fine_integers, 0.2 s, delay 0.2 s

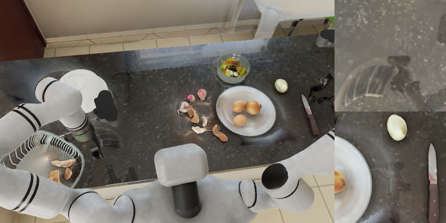R 273 -478 163, 0 -1 -100, -12 -99 1, 20. L 219 241 99, 3 -4 -100, -97 -25 -2, 26. Camera -137 69 883, 52 -7 -85, -13 -99 0
27253,-47803,16317,31301,-1953,-60,1988,21855,24068,9854,24745,-19154,793,2557

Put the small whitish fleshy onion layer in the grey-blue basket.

27263,-47812,16324,31295,-1955,-69,2007,23181,17804,9763,25899,-17415,907,2510
